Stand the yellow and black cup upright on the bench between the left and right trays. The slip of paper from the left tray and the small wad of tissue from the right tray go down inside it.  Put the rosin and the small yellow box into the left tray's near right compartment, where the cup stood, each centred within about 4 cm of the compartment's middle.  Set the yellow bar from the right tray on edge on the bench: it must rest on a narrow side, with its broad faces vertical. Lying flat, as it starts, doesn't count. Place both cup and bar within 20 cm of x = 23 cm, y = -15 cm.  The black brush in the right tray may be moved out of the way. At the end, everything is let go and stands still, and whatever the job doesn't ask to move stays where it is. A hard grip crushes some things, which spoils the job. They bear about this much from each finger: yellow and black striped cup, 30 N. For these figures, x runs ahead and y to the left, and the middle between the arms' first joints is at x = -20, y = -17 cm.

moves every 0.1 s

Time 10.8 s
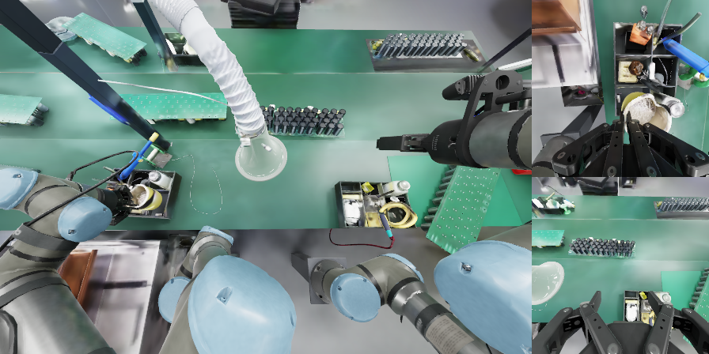C571 R582592302499587550600500502088 L387657274500600507505493600006

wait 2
L506499500
L512499499
L530499498
L542499498
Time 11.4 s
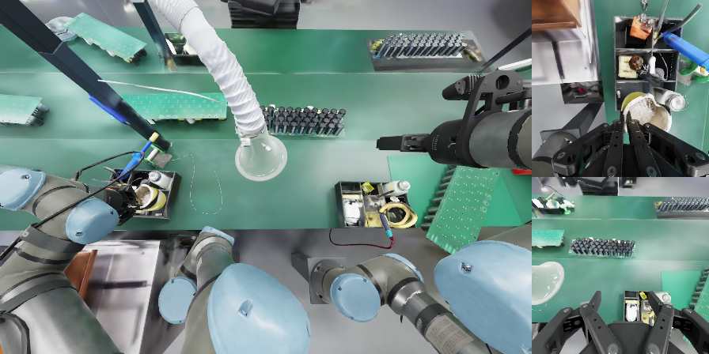C571 R582592302499587550600500502088 L393657273500600507505493600006

L556498497
L560498497
L563500496
L562502496
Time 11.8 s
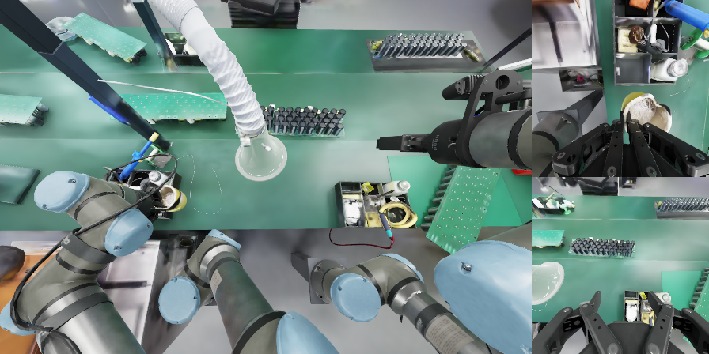C571 R582592302499587550600500502088 L415656272500600507505493600006

L562507496
L562510496499499500500
L562515496498498500500
L561517496497498500500
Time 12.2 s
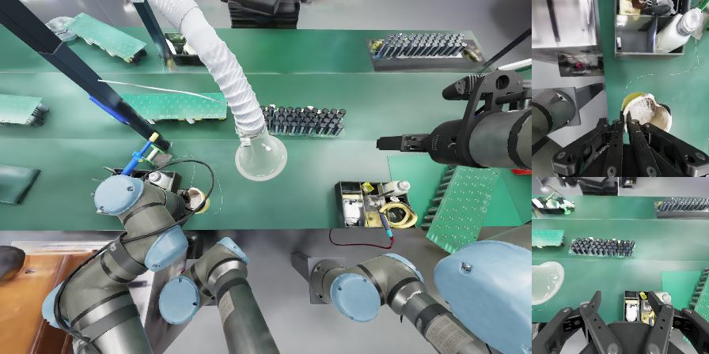C571 R582592302499587550600500502088 L438660270500600505504495600006

L560519496497498500500
L560519496497498500500
L556518496498498500500
L553517496498498500500
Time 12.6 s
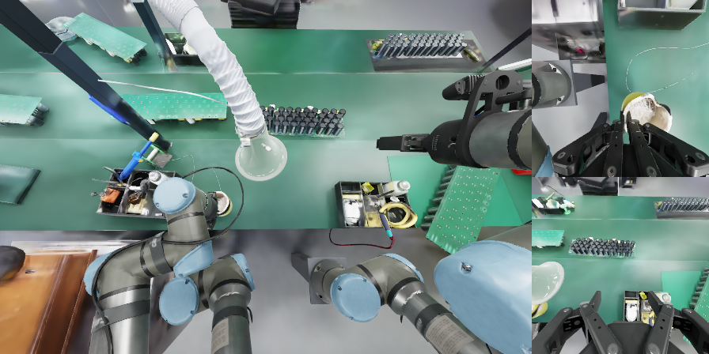C571 R582592302499587550600500502088 L460667269500600502501498600006

L542514497
L535512498
L521514499499499500500
L515519499
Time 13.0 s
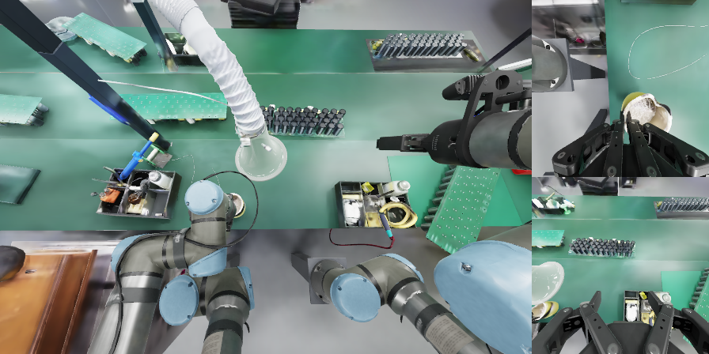C571 R582592302499587550600500502088 L472672268500600501500499600006

L506521499
L503520499
L500515499
L500511500
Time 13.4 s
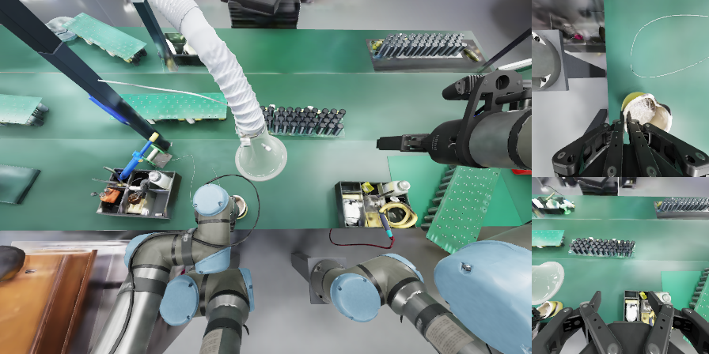C571 R582592302499587550600500502088 L473679268500600500499500600006

L500505500500500500513
L500502500500500500513
L500500500500500500513
hold
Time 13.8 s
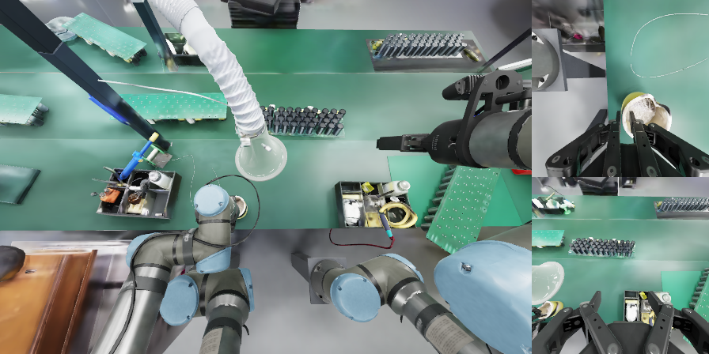C571 R582592302499587550600500502088 L473679268500600500499500600019

hold
hold
L500494500
L500487500
L500478501
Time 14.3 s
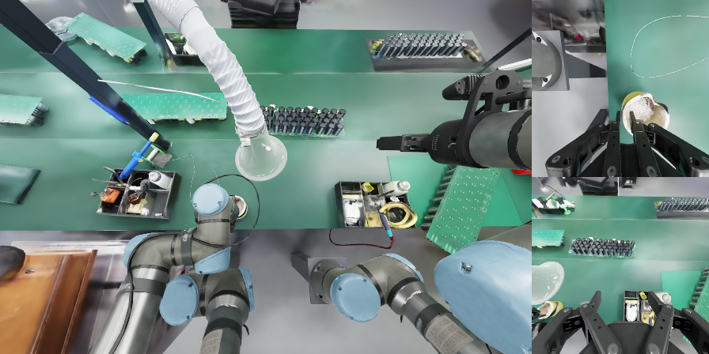C571 R582592302499587550600500502088 L473677268500600500499500600019

L499474501
L494478501500500500540
L488484500500501500540
L478493501500501500540
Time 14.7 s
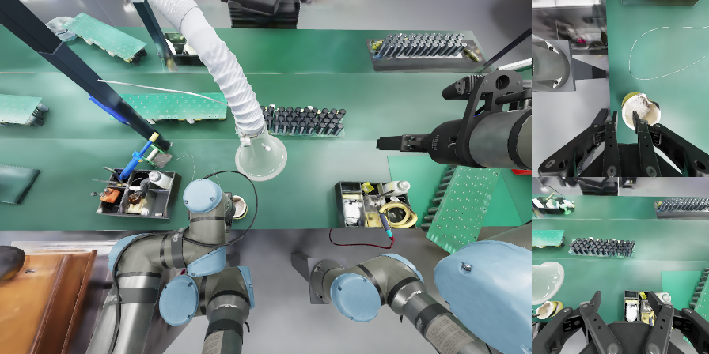C571 R582592302499587550600500502088 L470670268500600500500500600039

L471497501500501500531
L455502502500500500518
L443503501500501500506
L431503502
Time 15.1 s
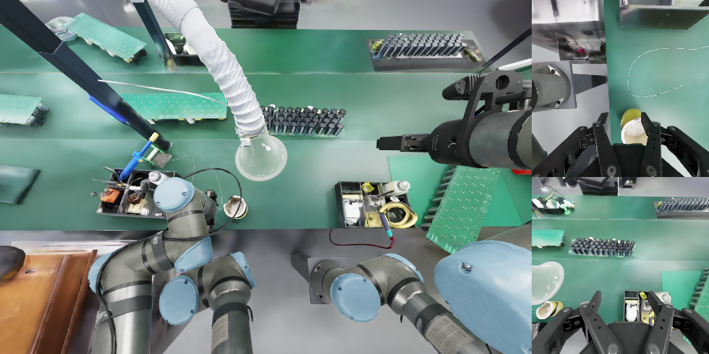C571 R582592302499587550600500502088 L453670269500600500501500600063

L427503501
L425503501500501500500
L424503502
L424503502500502500500
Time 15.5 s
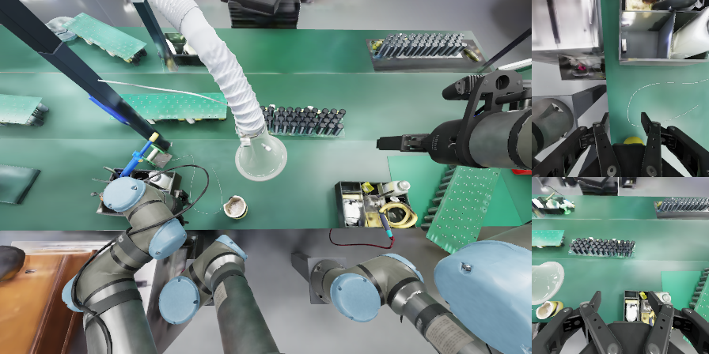C571 R582592302499587550600500502088 L425671270500600500502500600063

L424503502
L428503502500502500500
L432502502
L444502502
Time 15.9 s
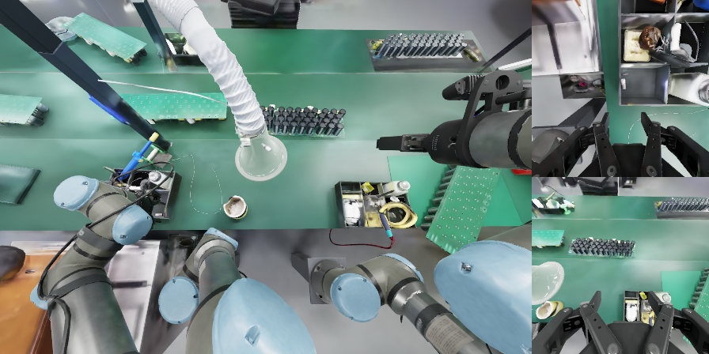C571 R582592302499587550600500502088 L399672271501600500504500600063

L454501501500501500500
L470501501
L479500501
L491500501
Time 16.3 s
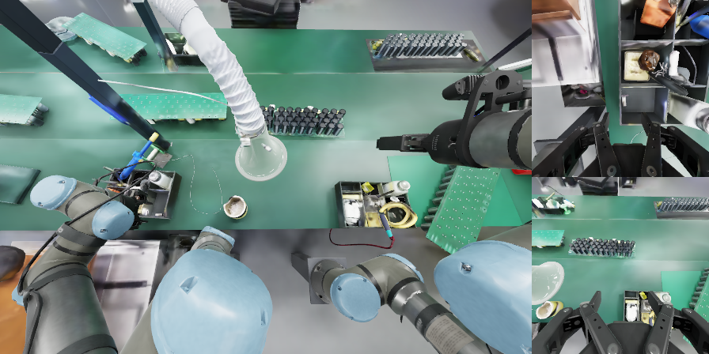C571 R582592302499587550600500502088 L388673271501600500505500600063

L496499500
hold
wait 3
L500504496
L499508492
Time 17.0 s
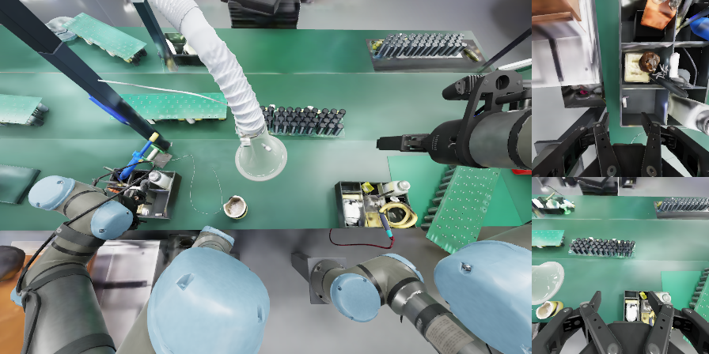C571 R582592302499587550600500502088 L388673270501600500505500600063

L499516484
L498521479
L499526480
L499527485
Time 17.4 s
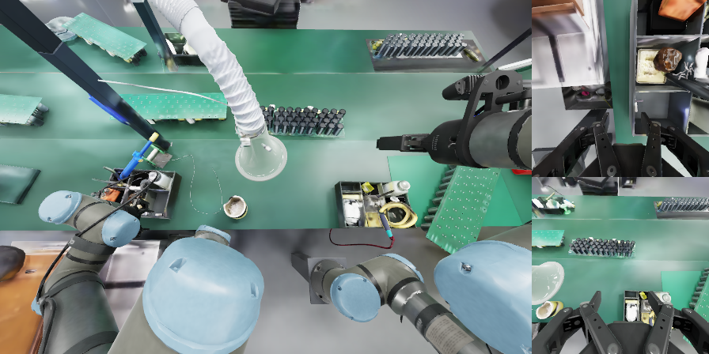C571 R582592302499587550600500502088 L387681264501600500505500600063

L500527492
L500526496
L500521499
L500517499
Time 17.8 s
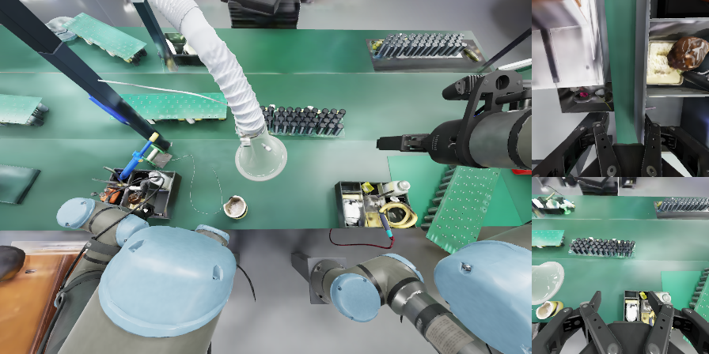C571 R582592302499587550600500502088 L387690262501600500505500600063

L500512500
L500511500
L500506505
L501503510
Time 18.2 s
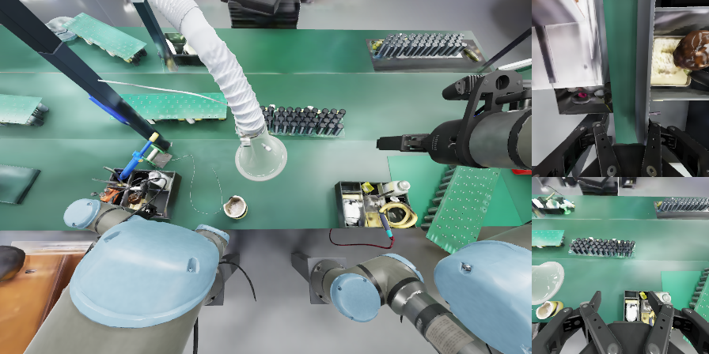C571 R582592302499587550600500502088 L387693263501600500505500600063

L501500516
L501500518
L500500517
L500500515
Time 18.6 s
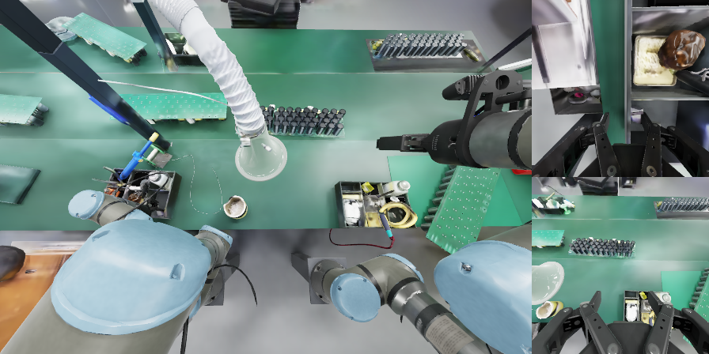C571 R582592302499587550600500502088 L388693269501600500505500600063

L500500509
L500500504
hold
hold
L500500495
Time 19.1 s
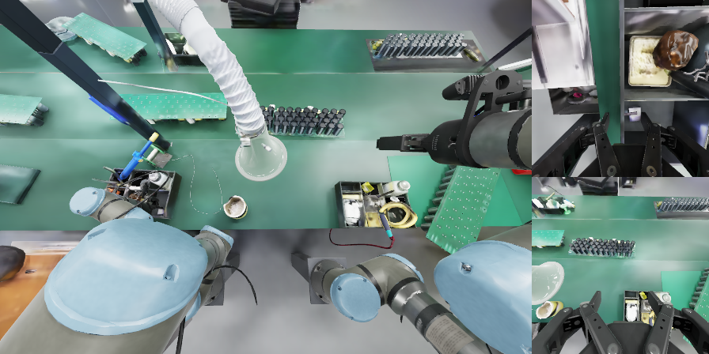C571 R582592302499587550600500502088 L388693270501600500505500600063

L499501489
L499503486
L499505487
L499507493
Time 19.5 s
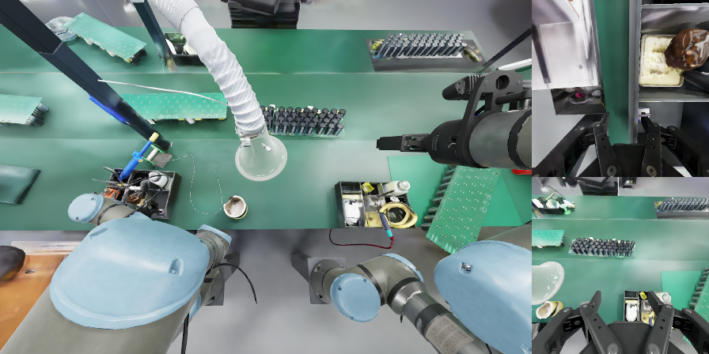C571 R582592302499587550600500502088 L387694266501600500505500600063

L499508497
L500506500
L501503500
L500501505
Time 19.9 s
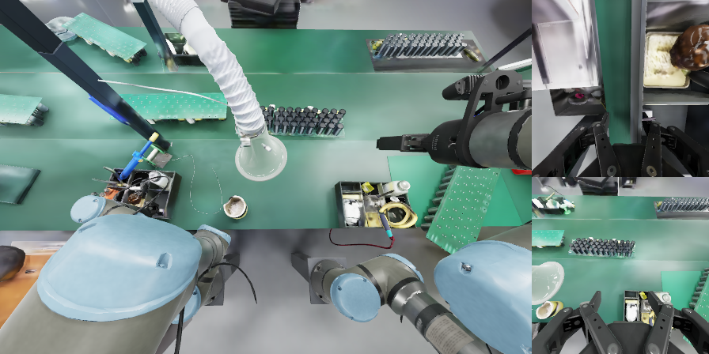C571 R582592302499587550600500502088 L387696265501600500505500600063

L499501510
L498500516
L497500519
L498500517
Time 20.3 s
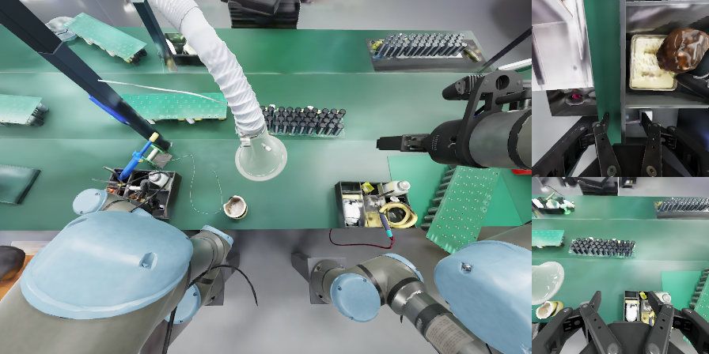C571 R582592302499587550600500502088 L386696271501600500505500600063

L498500514
L499500508
L499500504
L500493499
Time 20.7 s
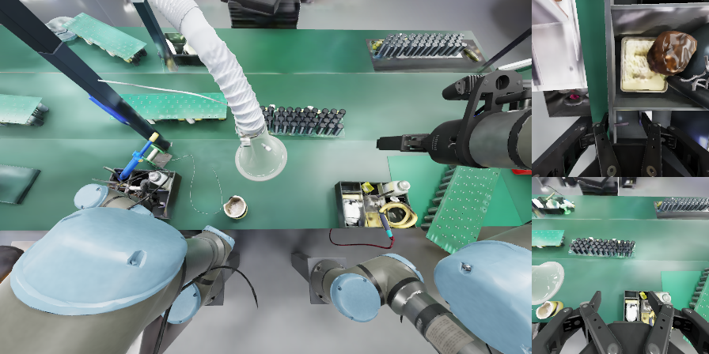C571 R582592302499587550600500502088 L386696273501600500505500600063

L500486498
L500470498
L499460498
L499459499
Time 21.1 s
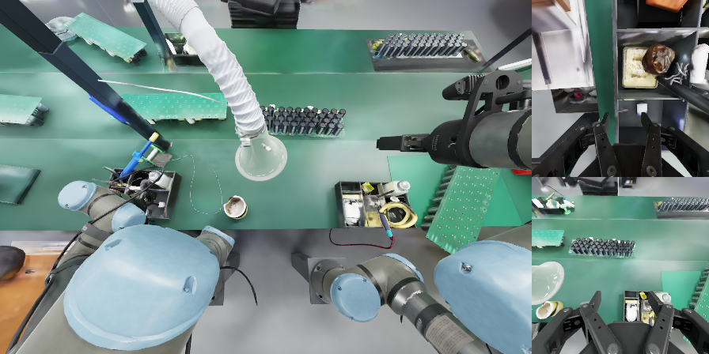C571 R582592302499587550600500502088 L386685273501600500505500600063

L499466499
L500477504500500501467
L500483508500500501467
L501491519500500500468
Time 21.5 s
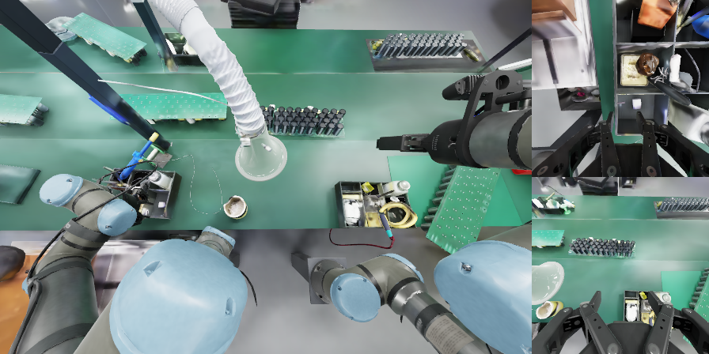C571 R582592302499587550600500502088 L386677274500600500505500600039

L502494526500500500484
L502497525
L502498519
L500499509
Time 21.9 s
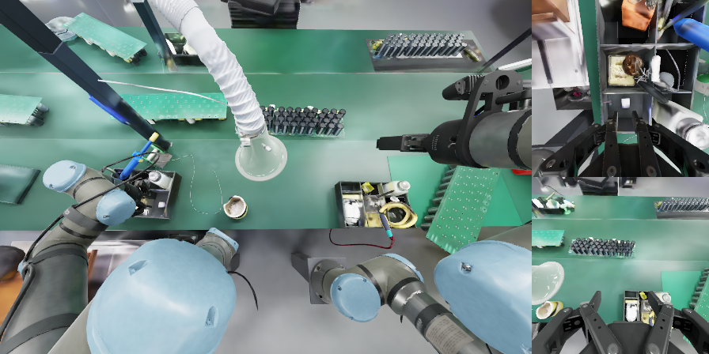C571 R582592302499587550600500502088 L387676282500600500505500600031

L500500504
hold
hold
L501507500500498500500
L501514501501495500500
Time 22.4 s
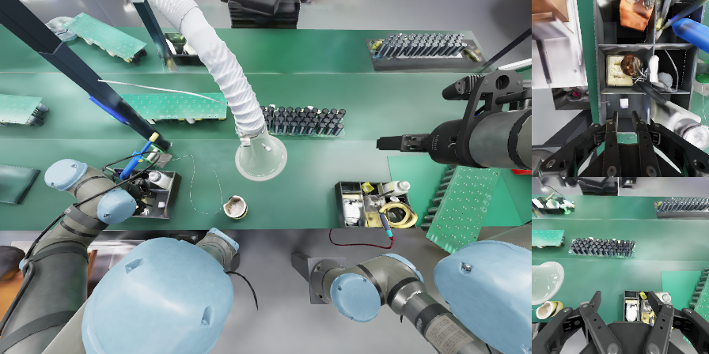C571 R582592302499587550600500502088 L387677283500600500504500600031

L502529501501495500500
L501539501
L501539500
L501532500
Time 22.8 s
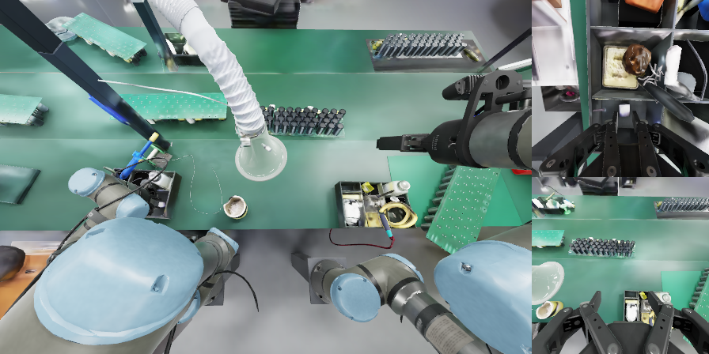C571 R582592302499587550600500502088 L387689283500600501500499600031

L501522500
L501517500
L500509500500502499493
L501506500499503499493
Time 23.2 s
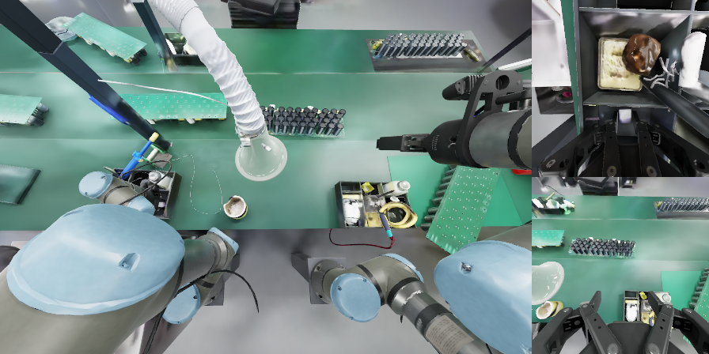C571 R582592302499587550600500502088 L387695283500600501502499600027

L500504499499504500493
L500504499499504500500
L500502499499503500490
L501501500499501500490
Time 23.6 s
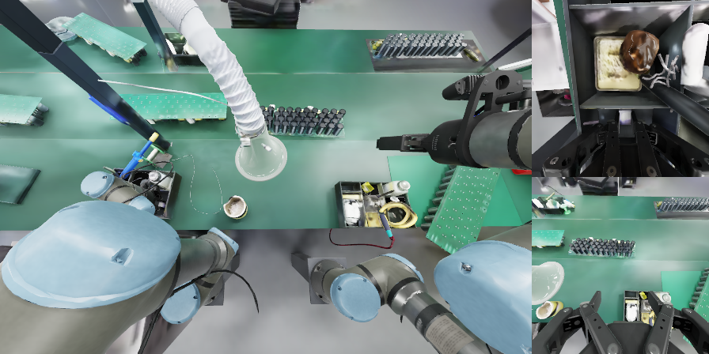C571 R582592302499587550600500502088 L387696283500600500506500600020

L500500500500500500490
hold
hold
hold
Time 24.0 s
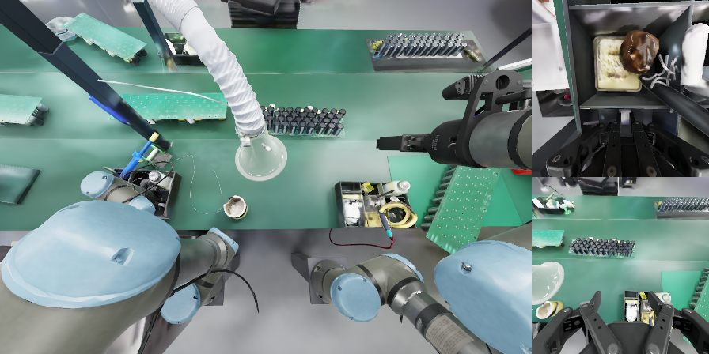C571 R582592302499587550600500502088 L387696283500600500506500600017

hold
L500492500
L500485500
L500466501
L500453501
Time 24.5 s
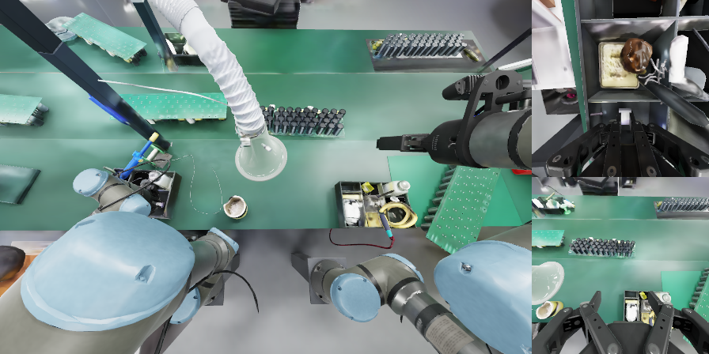C571 R582592302499587550600500502088 L387688283501600500506500600017

L499447501
L499452500
L499466500
L499477500
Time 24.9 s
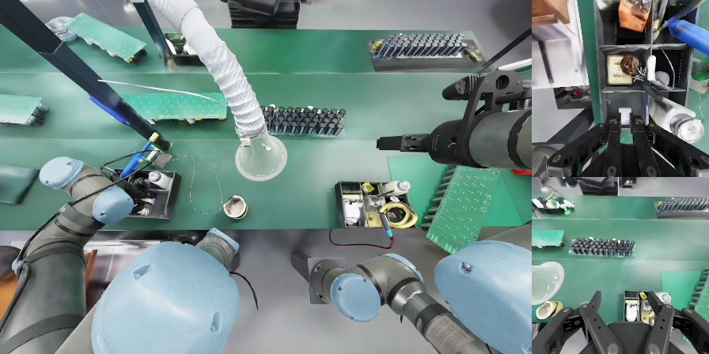C571 R582592302499587550600500502088 L387673283500600500506500600017

L499491500
L499495500
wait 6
L506500500
L512500500
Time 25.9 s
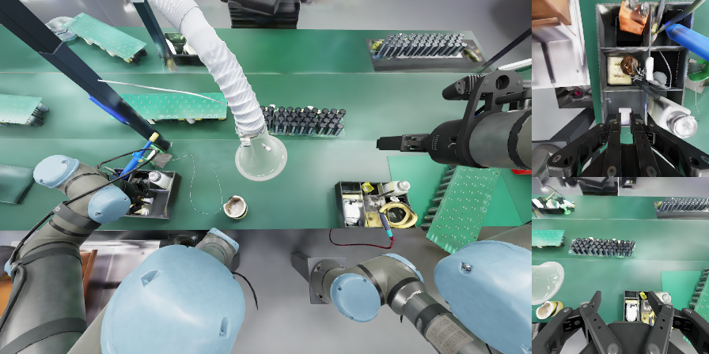C571 R582592302499587550600500502088 L388671283500600500506500600017

L528500499
L540499497500499500490
L557498496
L565498496500498500490
